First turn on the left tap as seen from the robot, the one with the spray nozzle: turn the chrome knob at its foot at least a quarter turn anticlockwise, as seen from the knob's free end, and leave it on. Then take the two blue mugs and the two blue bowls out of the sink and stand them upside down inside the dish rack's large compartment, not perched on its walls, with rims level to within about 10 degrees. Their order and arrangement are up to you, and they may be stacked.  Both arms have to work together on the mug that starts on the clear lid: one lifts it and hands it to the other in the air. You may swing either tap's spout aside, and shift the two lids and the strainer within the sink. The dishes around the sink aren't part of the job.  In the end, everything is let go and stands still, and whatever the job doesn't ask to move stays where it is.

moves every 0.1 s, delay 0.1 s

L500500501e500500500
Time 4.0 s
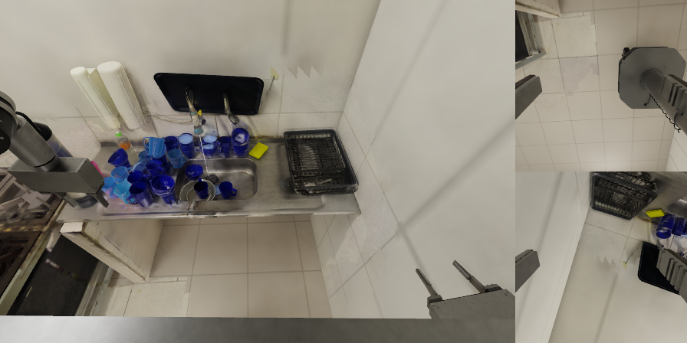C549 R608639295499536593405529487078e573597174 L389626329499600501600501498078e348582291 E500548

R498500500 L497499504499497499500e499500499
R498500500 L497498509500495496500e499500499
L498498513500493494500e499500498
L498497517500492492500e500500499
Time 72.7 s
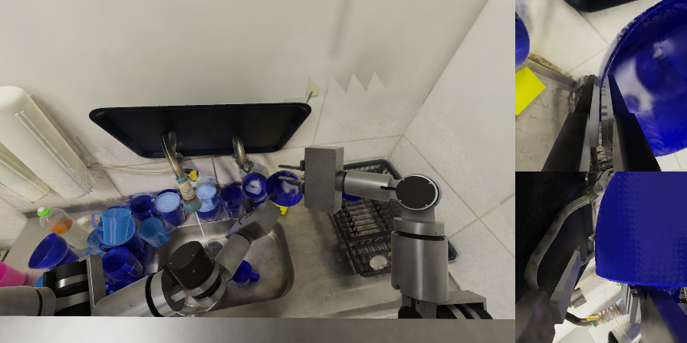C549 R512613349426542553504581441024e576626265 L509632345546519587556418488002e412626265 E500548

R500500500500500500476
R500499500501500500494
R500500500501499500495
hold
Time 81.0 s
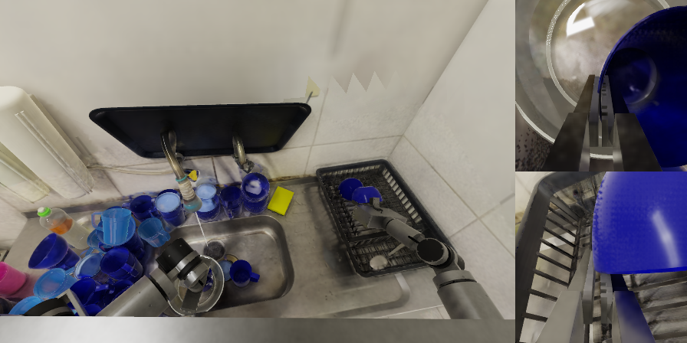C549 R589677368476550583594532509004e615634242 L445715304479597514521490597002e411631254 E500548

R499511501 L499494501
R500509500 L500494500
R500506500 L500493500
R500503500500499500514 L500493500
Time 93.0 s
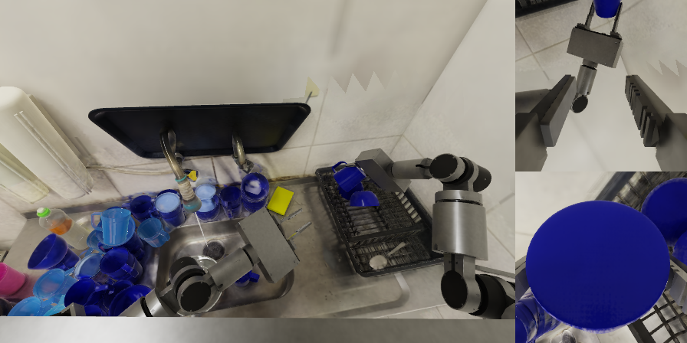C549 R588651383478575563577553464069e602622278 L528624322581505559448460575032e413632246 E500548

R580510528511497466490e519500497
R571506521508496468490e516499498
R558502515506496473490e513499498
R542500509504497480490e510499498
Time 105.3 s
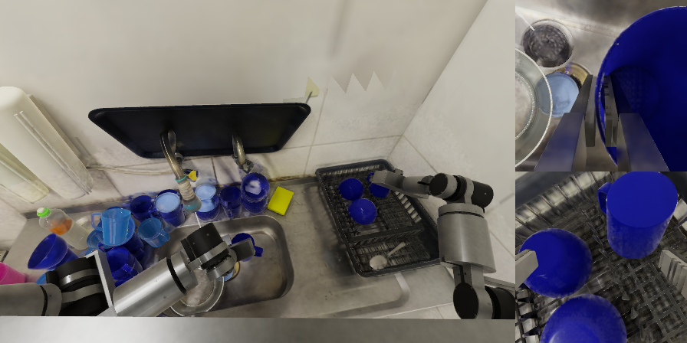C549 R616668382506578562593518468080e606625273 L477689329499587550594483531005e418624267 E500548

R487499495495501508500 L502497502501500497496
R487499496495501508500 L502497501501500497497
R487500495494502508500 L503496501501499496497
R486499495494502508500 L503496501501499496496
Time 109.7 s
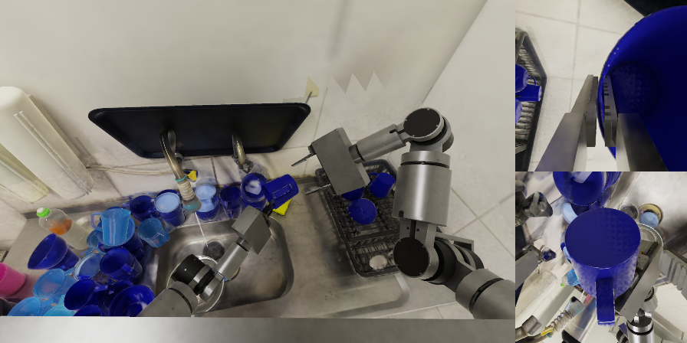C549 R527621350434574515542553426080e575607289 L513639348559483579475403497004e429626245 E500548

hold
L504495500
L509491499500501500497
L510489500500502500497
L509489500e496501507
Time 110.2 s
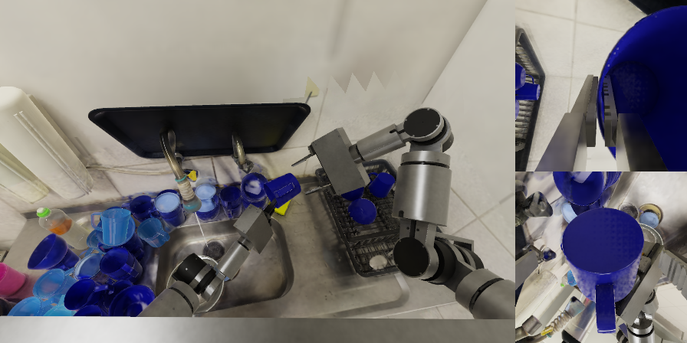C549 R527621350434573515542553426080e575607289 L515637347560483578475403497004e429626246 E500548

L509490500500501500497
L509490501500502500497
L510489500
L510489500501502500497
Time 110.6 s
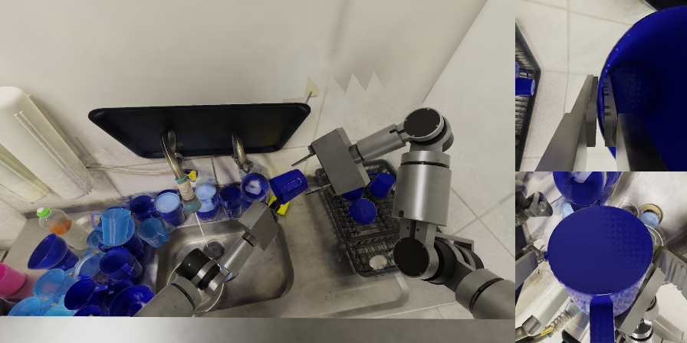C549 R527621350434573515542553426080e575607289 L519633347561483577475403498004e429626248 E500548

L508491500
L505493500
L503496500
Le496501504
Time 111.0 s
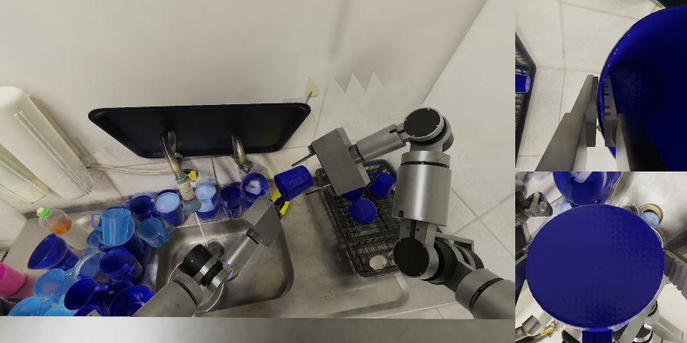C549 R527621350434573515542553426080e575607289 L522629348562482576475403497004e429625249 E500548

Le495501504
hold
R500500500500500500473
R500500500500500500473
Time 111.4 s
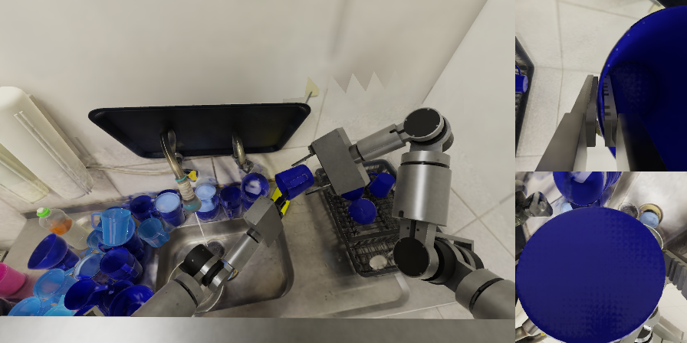C549 R527621350434573515542553426075e575607289 L522628347562481576475403497004e429625250 E500548

R500500500500500500484
R500500500500500500484
R500500500500500500484
hold
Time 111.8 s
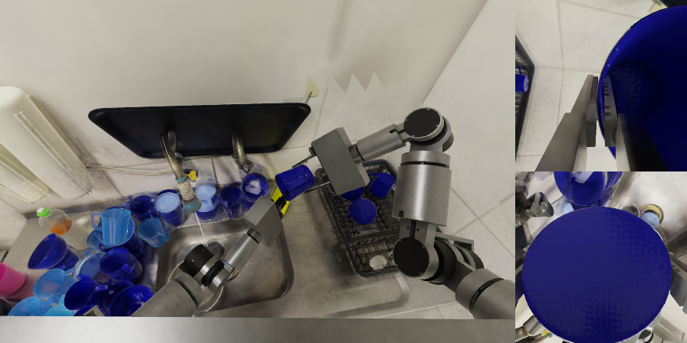C549 R527621350434573515542553426069e575607289 L522629347563481576475403497004e429625250 E500548

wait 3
L500500500500500500529
L500500500500500500529
L500500500500500500514
hold
hold
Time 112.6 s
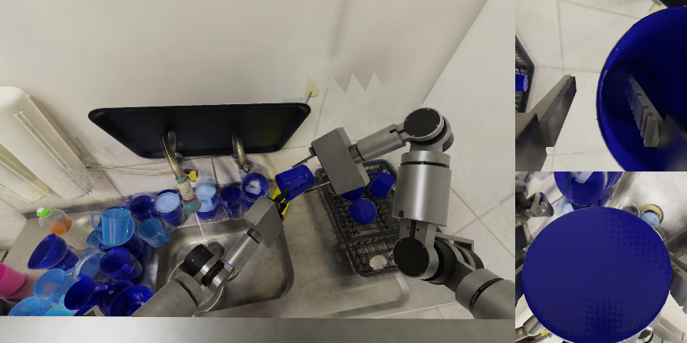C549 R527621350434573515542553426069e575607289 L522629347562481576475403497033e429625249 E500548

hold
L497500496
L494501492
L495502493
L495503494
L495502494
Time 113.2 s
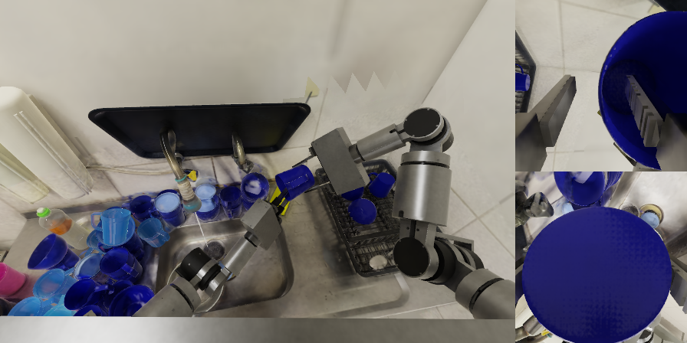C549 R527621350434573515542553426069e575607289 L520629345562481576475403497033e427627247 E500548

L495502494
L497501496e491503500
L497501496e491503501
L496500496
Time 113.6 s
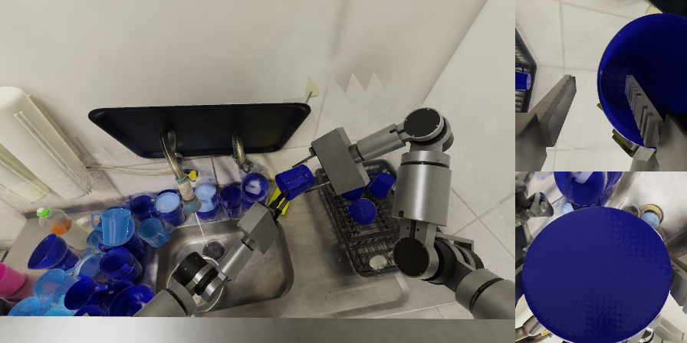C549 R527621350434573515542553426069e575607289 L519630343562481576475403497033e424628246 E500548

L496501496
L497501496
L498501496
L498501498
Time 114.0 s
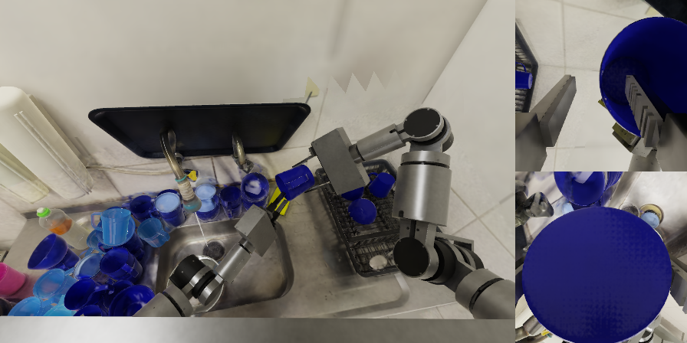C549 R527621350434573515542553426069e575607289 L517630341562481576475403497033e422629245 E500548

L497498497
L496495494
L495495493
L495495494
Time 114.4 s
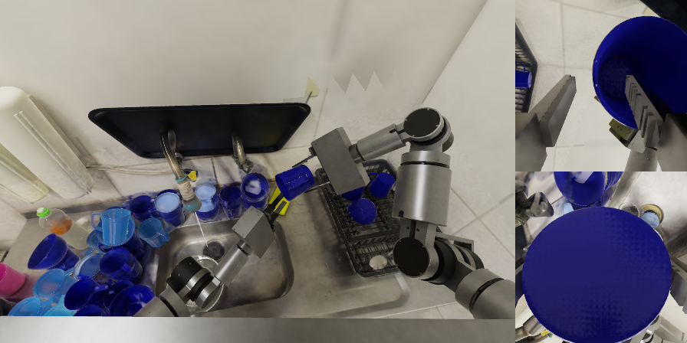C549 R527621350434573515542553426069e575607289 L516629340562481576475403497033e420630243 E500548

L497498497e493502500
L499500499e496501503
hold
hold
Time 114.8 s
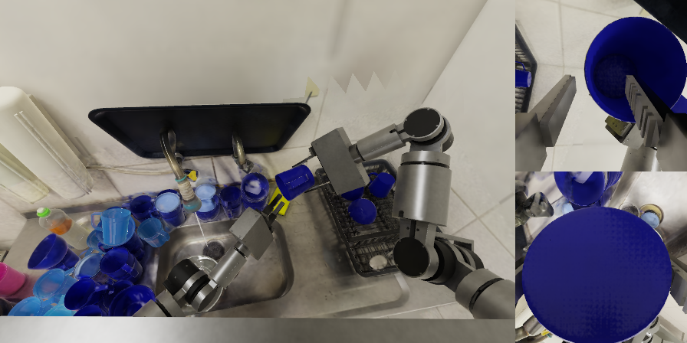C549 R527621350434573515542553426069e575607289 L514628338562481576475403497033e418631242 E500548

hold
R501500501e500500500
R503501505503500500490e500501499
R506503511506500500490e501503497
R510506516509501499490e502505496
R515508521511501499490e503507494
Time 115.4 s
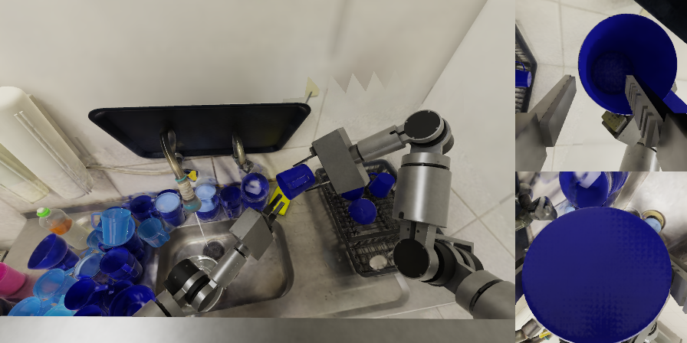C549 R528622353434573519543557430069e575608289 L514628338562481576475403497033e418631242 E500548

R520510524513501498490e504507494
R526513527515501496490e504509492
R532515528517501494490e504510491
R538517529518502492490e505511490
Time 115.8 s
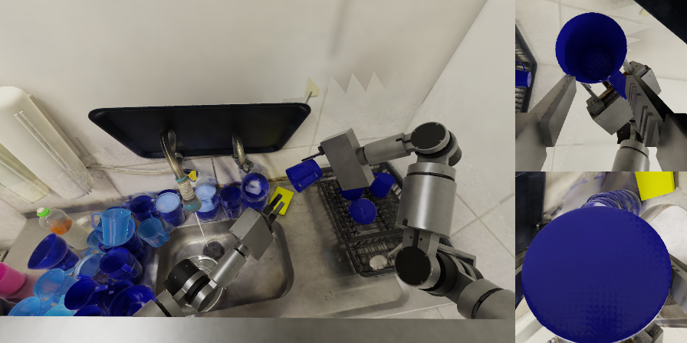C549 R538627363438570535546569444069e576612285 L514628338562481576475403497033e418631242 E500548

R544519529518502489490e506511489
R550520526517502487490e506511489
R556521523516502484490e506511488
R561522519516503482490e506511487
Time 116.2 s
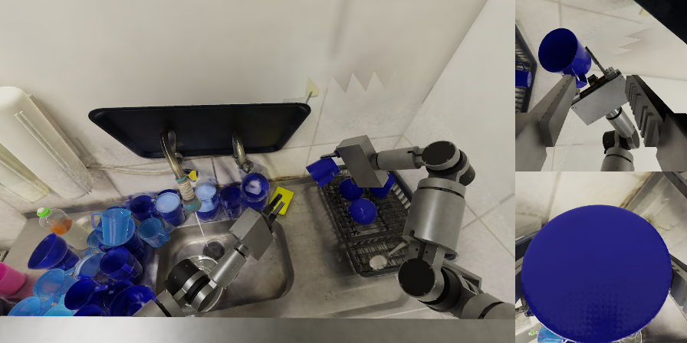C549 R558635375451568555559572463069e578616281 L514628338562481576475403497033e418631242 E500548

R565523515514503480490e506512485
R568523510512502478490e506510486
R569521505510502476490e506510486
R568520499508502476490e506510486
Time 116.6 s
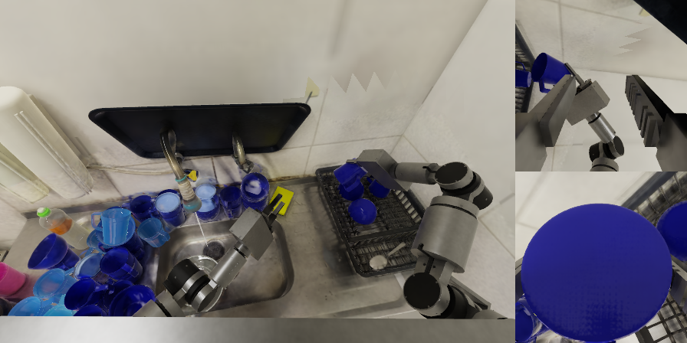C549 R585644380475567570579556475069e581621275 L514628338562481576475403497033e418631242 E500548

R567518495506501476490e506509486
R563516492504501477490e505507488
R558513490502502478490e505507488
R552511488501501480490e505506489
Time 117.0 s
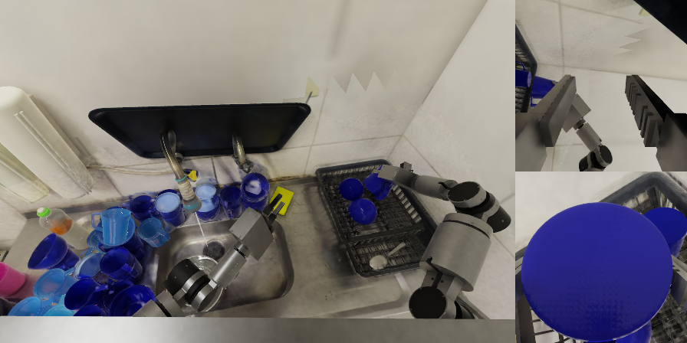C549 R613651378500566575594526477069e583625270 L514628338562481576475403497033e418631242 E500548

R544508488500500483490e504505491
R535506489499501487490e503503493
R526503491499501490490e502502495
R515502494500500494490e501501496
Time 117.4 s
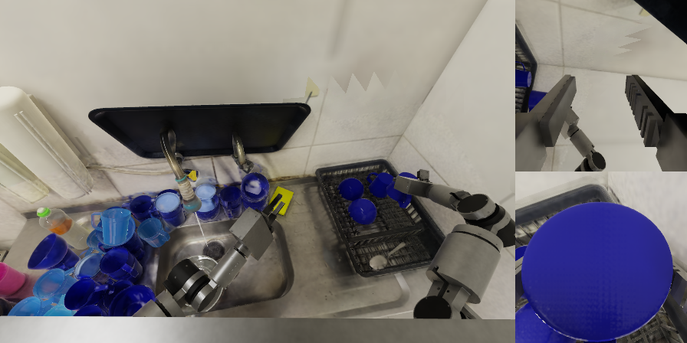C549 R630654373516564575597504477069e585627266 L514628338562481576475403497033e418631242 E500548

R505501498e500500498
hold
hold
hold
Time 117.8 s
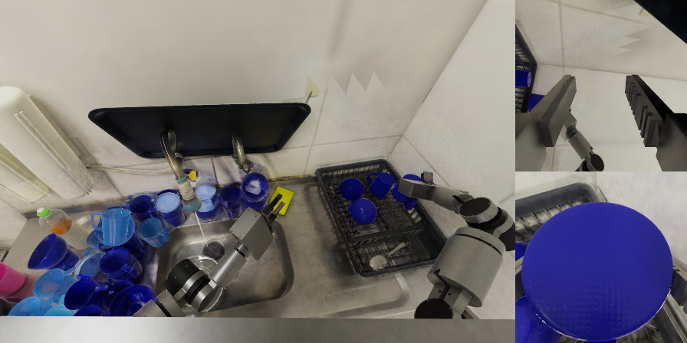C549 R632655372518564575597500477069e585627265 L514628338562481576475403497033e418631242 E500548

hold
R500505500
R500510500
R500512501
R500512501
R500512500
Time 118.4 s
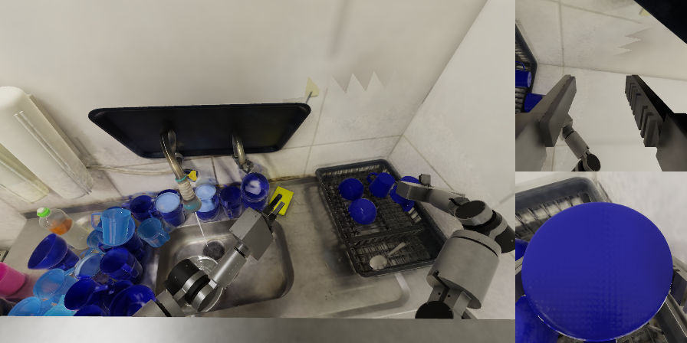C549 R632658372518564575597500477069e585628264 L514628338562481576475403497033e418631242 E500548

R500512500
R500512501e507503495
R500512501e508503495
R500512500
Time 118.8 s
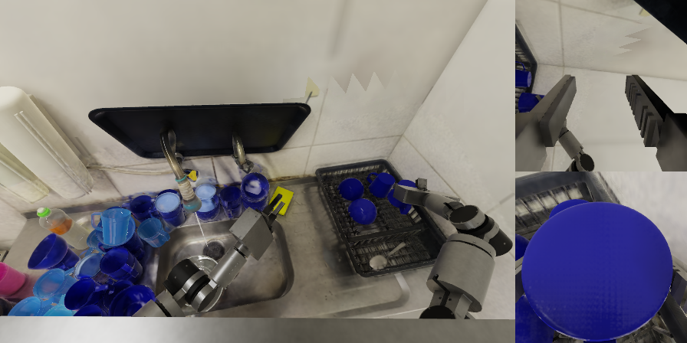C549 R633664372518564575597500476069e586629262 L514628338562481576475403497033e418631242 E500548

R500512500
R500512501
R500512501
R500512500499501500490
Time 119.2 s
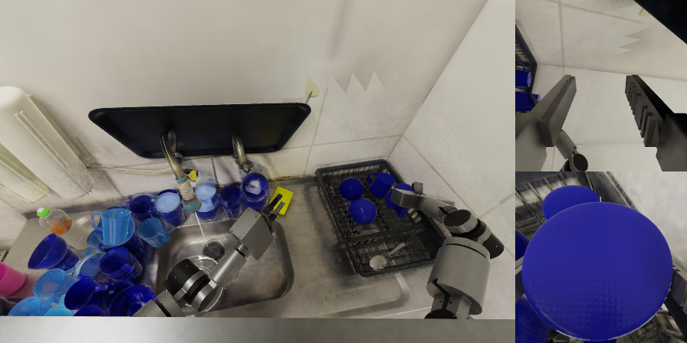C549 R633669373518564575597500476069e588629261 L514628338562481576475403497033e418631242 E500548

R500512500
R500512500
R500512501
R500512501
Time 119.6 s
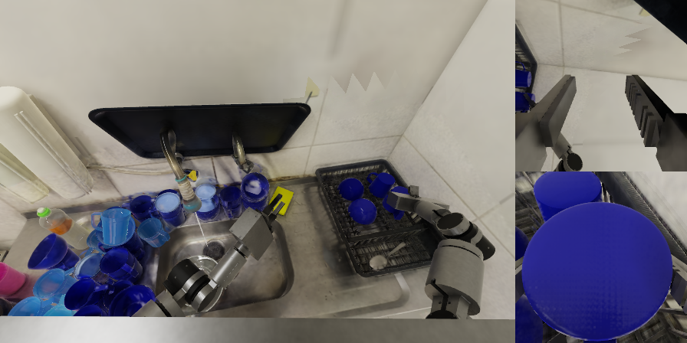C549 R632674373519564574597500476069e588629261 L514628338562481576475403497033e418631242 E500548

R500511501
R500509500
R500507500
R500503500500500500514
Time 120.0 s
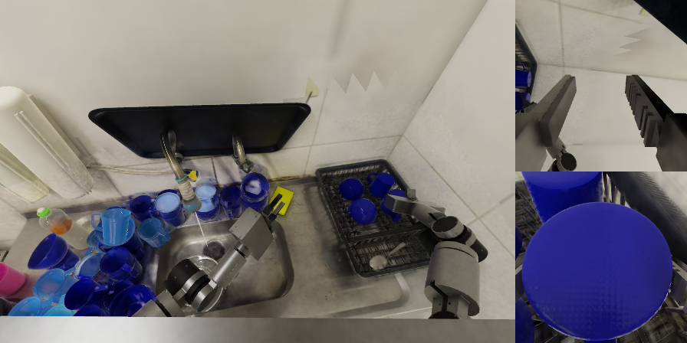C549 R632679373519564574597500475069e589630260 L514628338562481576475403497033e418631242 E500548

R500500500500500500510
hold
hold
hold
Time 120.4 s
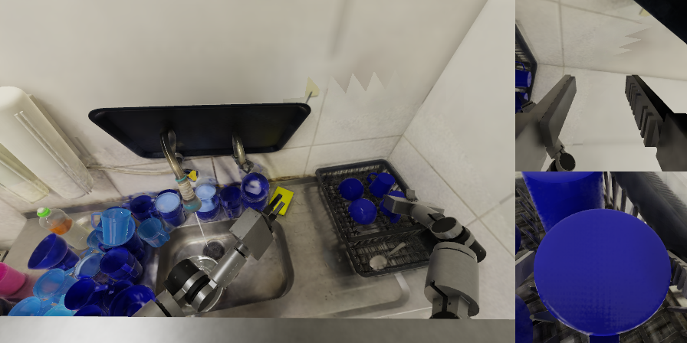C549 R632680373519564574597500475080e589630260 L514628338562481576475403497033e418631242 E500548

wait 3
R499492494
R497485488
R495475481
R494466477
R495461483e496502491
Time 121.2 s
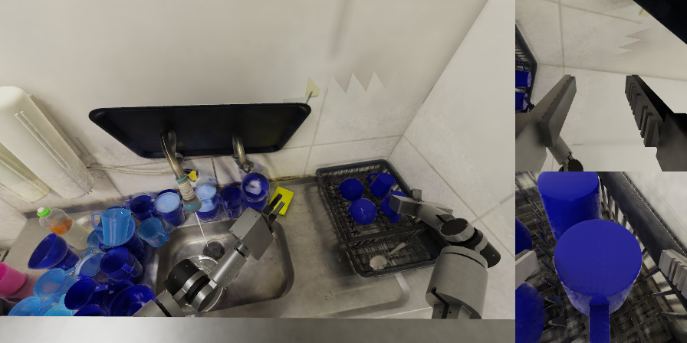C549 R632671367519564574597499475080e586630257 L514628338562481576475403497033e418631242 E500548

R497457491e501500501
R500464497
R500472500
R500486500
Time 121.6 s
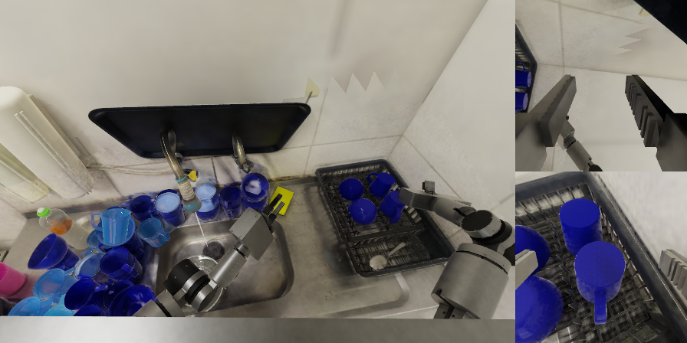C549 R630655364519564574597499475080e585630257 L514628338562481576475403497033e418631242 E500548

R500496500
hold
hold
hold
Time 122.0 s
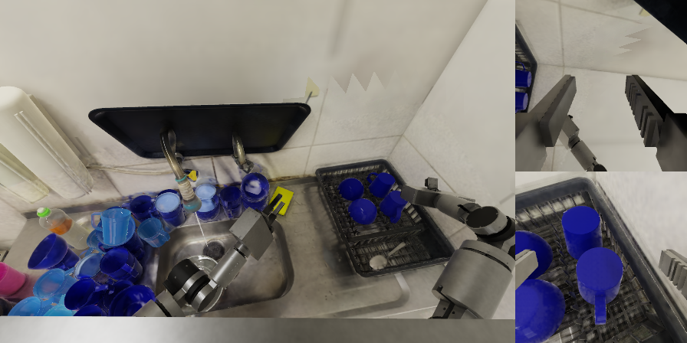C549 R630652364519564575597499475080e585630258 L514628338562481576475403497033e418631242 E500548

hold
hold
hold
hold
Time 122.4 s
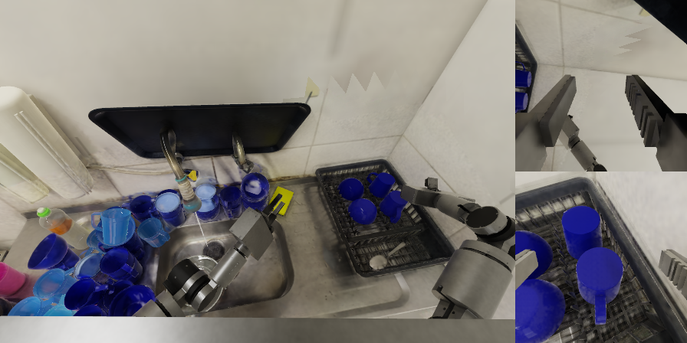C549 R630652364519564575597499475080e585630258 L514628338562481576475403497033e418631242 E500548

hold
hold
hold
hold
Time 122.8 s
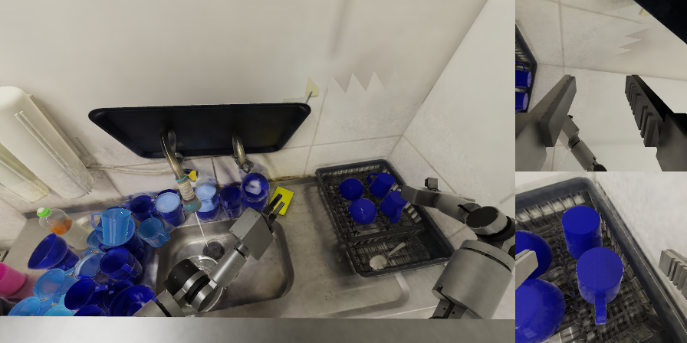C549 R630652364519564575597499475080e585630258 L514628338562481576475403497033e418631242 E500548

hold
hold
hold
hold
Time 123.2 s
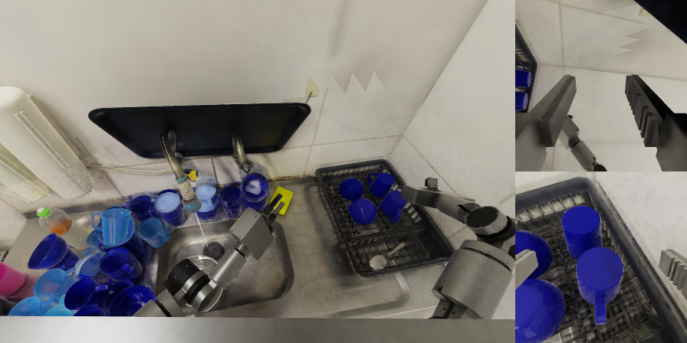C549 R630652364519564575597499475080e585630258 L514628338562481576475403497033e418631242 E500548

done
